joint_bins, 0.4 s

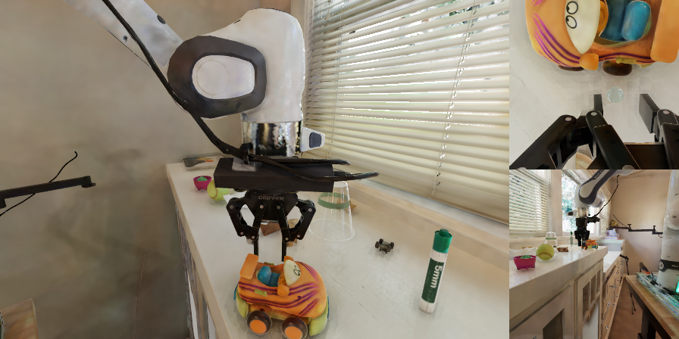R joints -29 -3 4 -134 0 133 -65, 450 -217 34, 0 0 -100, -64 77 0, 41. Camera 185 -462 281, 66 70 -28, 73 -69 -1

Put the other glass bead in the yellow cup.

128 131 128 126 128 133 128 119
